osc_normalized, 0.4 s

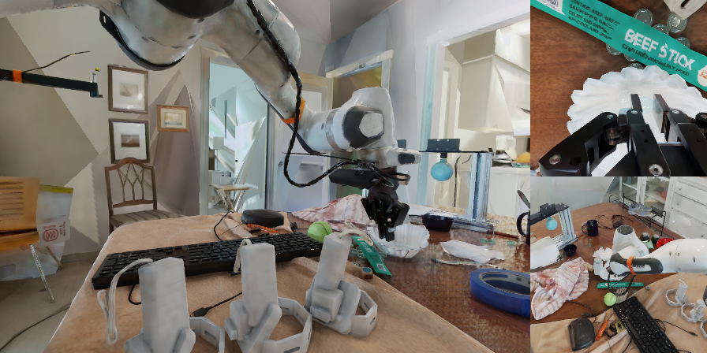R 815 -116 49, 19 -9 -98, 41 91 0, 18. Camera 173 -392 228, 66 75 -7, 75 -66 3

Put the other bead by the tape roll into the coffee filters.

[0.004, 0.008, -0.064, 0.000, -0.001, -0.004, 1.00]
